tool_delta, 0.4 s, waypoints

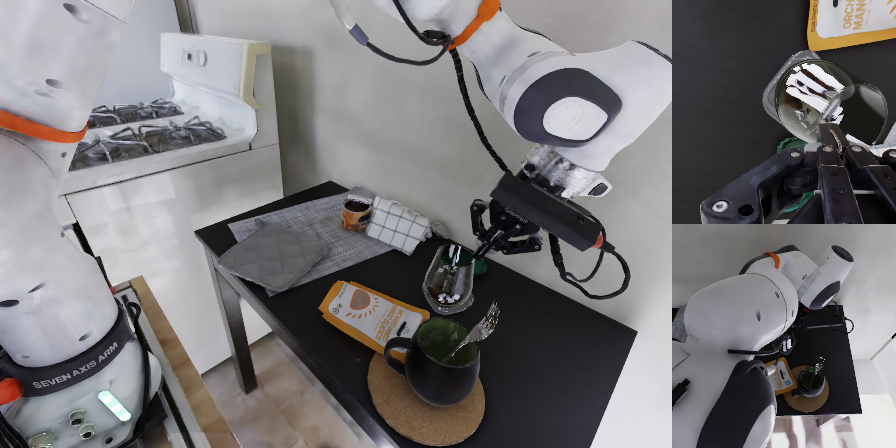R 264 362 475, -29 94 19, -79 -34 51, 4. Camera 511, 1 54 84, 100 -1 0

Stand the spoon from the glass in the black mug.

R501504488500500500496
